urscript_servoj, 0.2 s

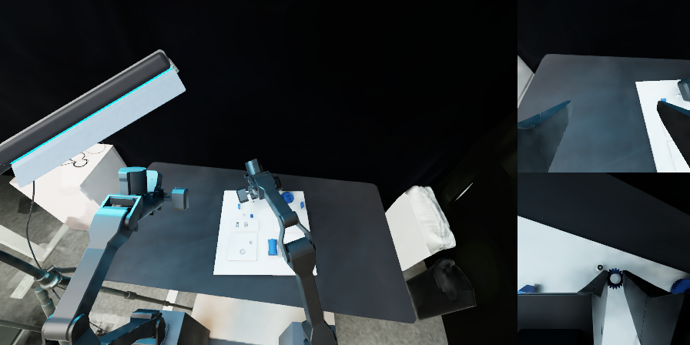R joints 24 135 119 -43 9 -1, 536 -33 71, 51 6 -86, 36 -92 14, 12. L joints 1 69 75 -45 0 0, 352 253 287, 78 1 -63, 2 -100 0, 86. Camera -44 -67 861, 66 4 -75, 7 -100 1
servoj([0.4262, 2.3638, 2.0698, -0.7584, 0.1519, -0.0196]) # right
rq_move(220) # right
servoj([0.0112, 1.2130, 1.3139, -0.7789, -0.0034, -0.0062]) # left
rq_move(0) # left

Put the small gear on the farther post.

servoj([0.4360, 2.3878, 2.0997, -0.7670, 0.1586, -0.0200]) # right
rq_move(255) # right
